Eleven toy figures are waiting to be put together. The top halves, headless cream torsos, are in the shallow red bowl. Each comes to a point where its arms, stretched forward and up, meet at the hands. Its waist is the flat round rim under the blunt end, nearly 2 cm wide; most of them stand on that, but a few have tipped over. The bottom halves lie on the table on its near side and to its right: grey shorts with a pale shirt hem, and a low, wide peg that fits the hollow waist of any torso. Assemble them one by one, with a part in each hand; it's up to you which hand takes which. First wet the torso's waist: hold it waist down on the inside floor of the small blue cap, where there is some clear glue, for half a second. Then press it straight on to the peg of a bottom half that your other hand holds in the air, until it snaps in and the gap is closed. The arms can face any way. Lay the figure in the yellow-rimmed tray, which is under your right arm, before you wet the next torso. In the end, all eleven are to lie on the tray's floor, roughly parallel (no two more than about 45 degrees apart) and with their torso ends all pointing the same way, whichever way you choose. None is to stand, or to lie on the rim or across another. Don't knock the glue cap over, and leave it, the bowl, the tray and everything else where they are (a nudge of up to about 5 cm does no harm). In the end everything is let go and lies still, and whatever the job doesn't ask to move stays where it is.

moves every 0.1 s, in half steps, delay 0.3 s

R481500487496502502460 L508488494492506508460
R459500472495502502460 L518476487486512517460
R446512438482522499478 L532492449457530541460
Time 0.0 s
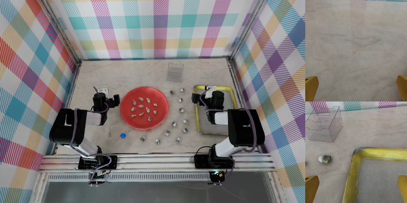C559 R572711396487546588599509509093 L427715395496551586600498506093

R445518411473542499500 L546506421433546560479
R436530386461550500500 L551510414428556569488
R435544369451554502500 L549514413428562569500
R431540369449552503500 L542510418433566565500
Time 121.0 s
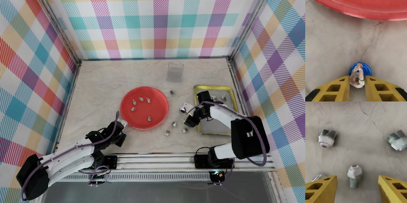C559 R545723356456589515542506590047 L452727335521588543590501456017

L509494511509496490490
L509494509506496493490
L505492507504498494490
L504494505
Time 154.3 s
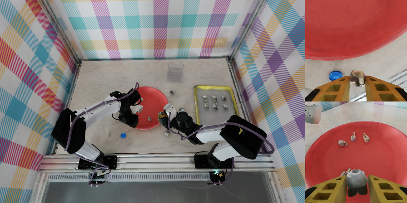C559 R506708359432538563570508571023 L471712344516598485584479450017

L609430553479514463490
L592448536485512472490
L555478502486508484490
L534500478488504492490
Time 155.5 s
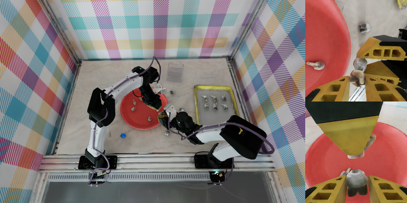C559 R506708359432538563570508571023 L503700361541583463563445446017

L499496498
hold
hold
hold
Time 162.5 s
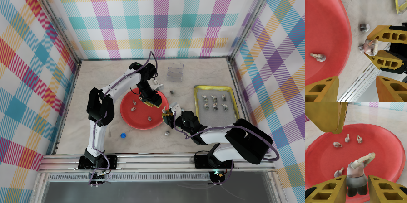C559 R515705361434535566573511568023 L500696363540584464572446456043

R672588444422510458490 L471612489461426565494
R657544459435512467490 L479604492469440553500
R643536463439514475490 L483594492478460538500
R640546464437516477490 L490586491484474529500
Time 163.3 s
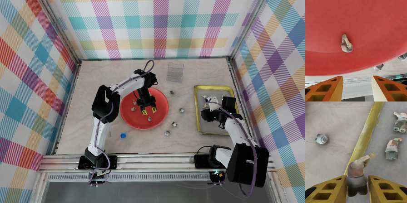C559 R573715364472580552594512532023 L493713361523588458597486522033

R613556468463518486490 L494546492491498510500
R580566469468512492490 L496544491491498510500
R537568470475504498490 L496540491493498510500
R517562479484500498490 L497524493496500506500
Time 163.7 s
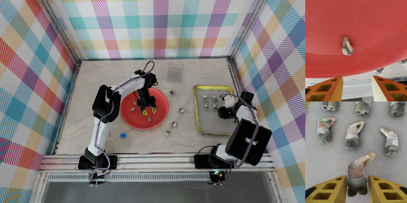C559 R601719365493590542599502512023 L493715361522588458596487524033

R503542483489498500490 L501508497
R497536479488500503490
R491536469485500505490
R486538464483500505490
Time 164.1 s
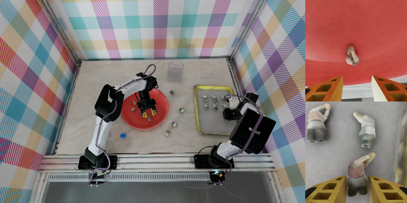C559 R609725364498593537600499508023 L492720360519588455596492525033

R486538463482500508490
R485538461482500508490
R487532466484500507490
R490520474487500506490
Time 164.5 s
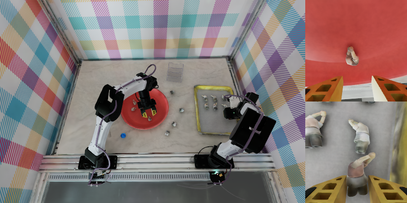C559 R610725365499592538600497508023 L492720360519588456596492525033

R492510482491500504490
R494506487493500503490
R494504492
R496502495
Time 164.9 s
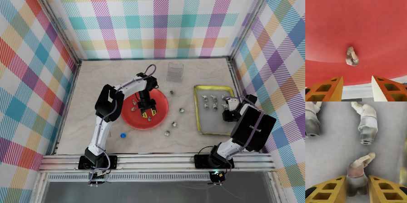C559 R609729362498594534600499509023 L492720360519588455596492525033

hold
hold
hold
hold
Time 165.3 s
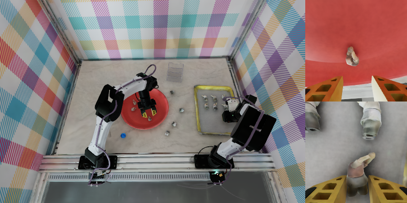C559 R608730361497595531600501509023 L492720360519588455596492525033

R502498504
R502498504
R502498504
R502498504
R502498504
R502498504
R502498504
R502498504
R502498504
R501498502502500499520 L498510496498492501500
R501498502502500499520 L499520494496484502500
R501498502502500499518 L497532493493482503500
L498536490493484503500
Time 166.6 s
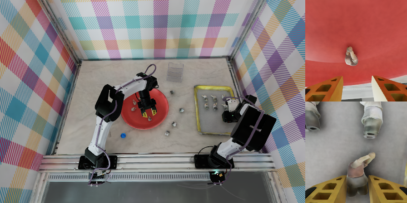C559 R608730361497595531600501509023 L493720360519588456596492525033

L500532496494488501500
L499532494492490501500
L500528496493492499500
L498522496493494499500
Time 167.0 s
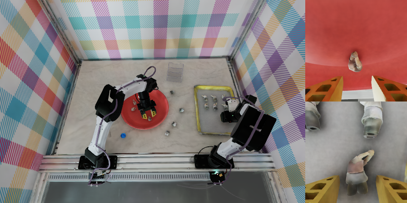C559 R608730361497595531600501509042 L492723359518587455595496530033

L500514496495494498500
L500510496497494497500
L501506497497494497500
L501506497497494497500
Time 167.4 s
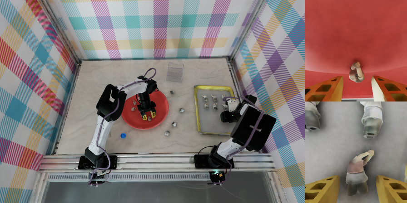C559 R608730361497595531600501509042 L492727359517587454595498532033

L500506496497496497500
L498506496497496497500
L499504498
hold
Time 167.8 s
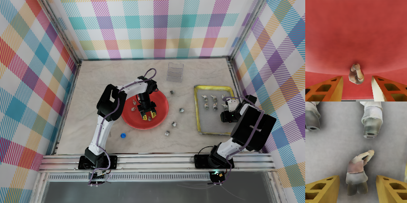C559 R608730361497595531600501509042 L492727359518587453595498532033

hold
hold
hold
hold
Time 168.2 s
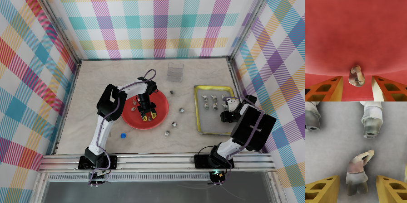C559 R608730361497595531600501509042 L492728358519586452594498533033

R500476500 L496498502
R500452500 L496498502
R461434482491480500500 L496498502
R426424467482462499500 L496498502
R392446458475430493510 L496498502
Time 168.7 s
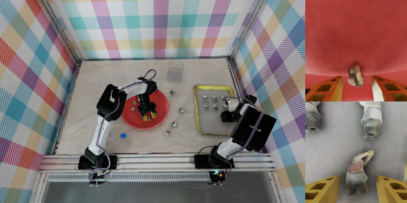C559 R608729361497595531600501509042 L492728358519586452594497533033

R378472451471410489510
R383490449471402489505
R395494450474402490500
R406492456479406492500
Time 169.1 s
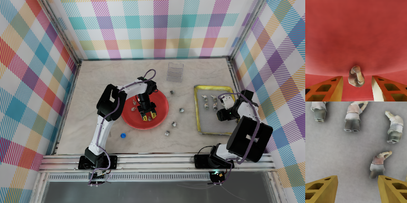C559 R597719359493596528595498530049 L492728358519586452594497534033

R411490463482406495500
R414488468485406500500
R413488471485404505500
R409494468484404509500
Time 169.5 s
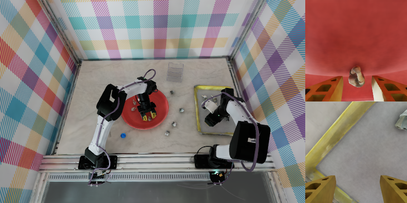C559 R578719353487598511569501573051 L492728358519586452594497534033

R403498464483404516500
R399496464484404523500
R397492465483406525500
R394492464486406528500
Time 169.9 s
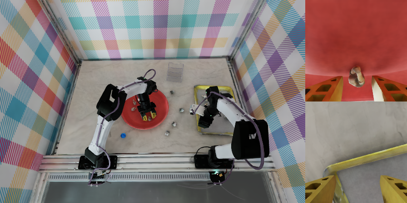C559 R564718351483599501526504596051 L492728358519586452594497534033

R393492462486406532500
R393492456487408534500
R390492455486410537500
R388496454488416536500
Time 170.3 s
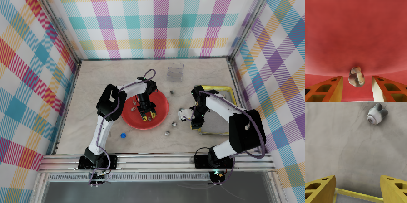C559 R547718347477596488477507597051 L492728358519586452594497534033

R385498453488420536500
R392506463492432532500
R395514476498442529500
R429524483496462521500
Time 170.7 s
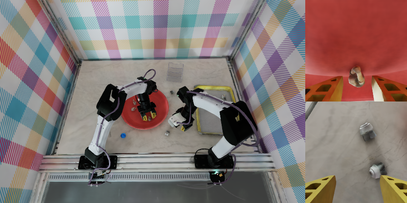C559 R530718343471592474436501577051 L492728358519586452594497534033

R459532487493478514500
R483524490491488509500
R489516490492494506500
R493512488490496502500
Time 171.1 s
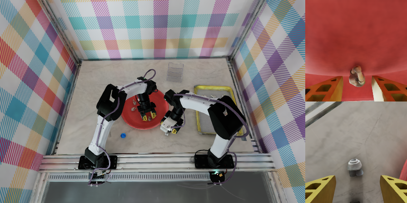C559 R517721339469589466418493556051 L492728358519586452594498534033

R496510486490496502500
R498510486489496500500
R497510484489498500500
R498508486491498500500
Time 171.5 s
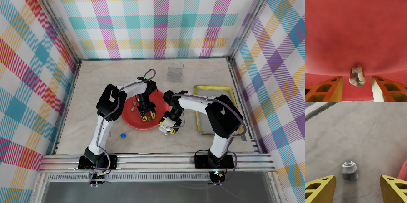C559 R515722340468588466416490554051 L492728358519586452594498534033

R500504491493500499500
R501502493
R502500495
R503500497
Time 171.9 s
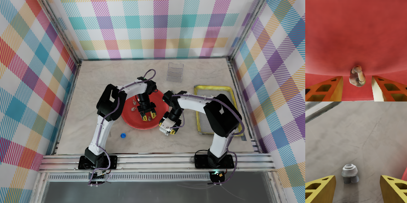C559 R515723339468587463416491553051 L492728358519586452594498534033

R503500497
R503498497
R503500497
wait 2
R503510497497496497500 L501500502500500500467
R505520496496494495500 L501500502500500500467
R507530495495494493500 L501500502500500500484
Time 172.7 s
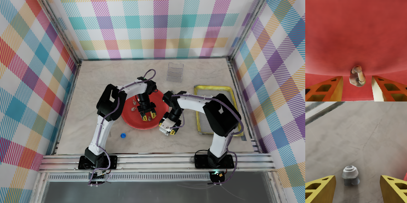C559 R515723338468587462416492553051 L492728358519586452594498534033

R505532498495494493500 L501500502502500499484
R504526500496494495500 L501500502502500499484
R503522503498496495500
R501512506 L505476507507500495490
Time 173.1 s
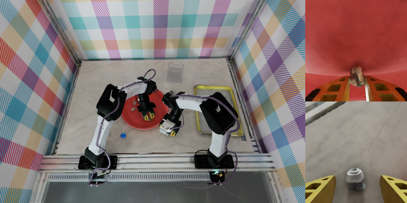C559 R516727337471586458415497553051 L492728358519586452594498534017

R500506509 L511452510513500490490
R498502510 L482412493527512488490
R498502510 L450376472540524487490
R498502510 L409392457568548490490
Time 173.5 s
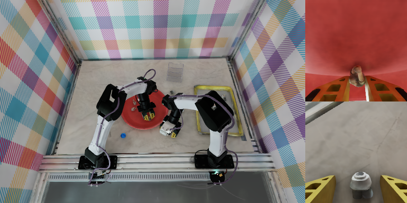C559 R517730335474585454414502552051 L492727358519586452594498534017

R498502510 L384430460589566493490
R498502510 L389478471601572497490
R498502510 L412498495609570493490
R498502510 L431516502604566493490
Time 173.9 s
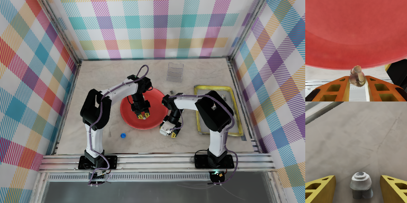C559 R517730335474585454414502552051 L482711352519593468597487519017

R498502510 L439524496599560496490
R499502507 L456548493578550498490
R498502505 L473568492561540499490
R498502505 L492566506538526501490
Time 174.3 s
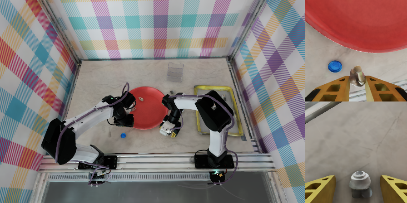C559 R517730336474585455414501551051 L461711340515599504597486481017

R497502503 L503556512524514500490
L519522529521506493490
L525508533520504491490
L525500531517504490490
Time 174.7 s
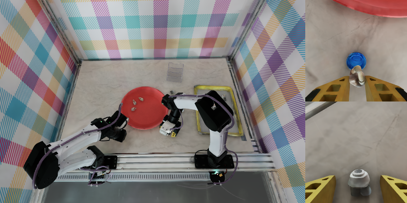C559 R517730336475586455414501551051 L452722332512597519592496461017

L522500525514504492490
L520500522512504493490
L518502521512502493490
L518500521512502493490
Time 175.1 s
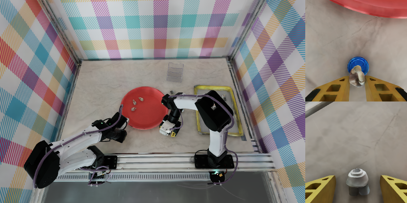C559 R517731337474586456414500551051 L452725333512597522591498459017

L516498517510502493490
L515494515508500494490
L509496511505500496490
L504498505
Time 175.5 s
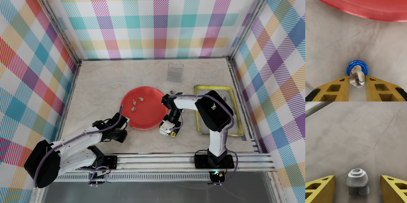C559 R517731337474586456414500551051 L452726334514596524591498458017

hold
hold
hold
R500500500498500501460 L494510496495500504490
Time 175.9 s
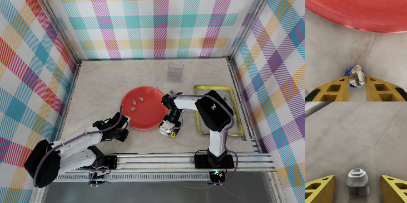C559 R517731337474586456414500551051 L454725336516595527590497458017

R500500500498500501460 L491520491491500509490
R500498500498500501467 L489524490490500511490
R502500499498500501478 L491520491491500509490
R501500497498500501478 L492512492494500507490
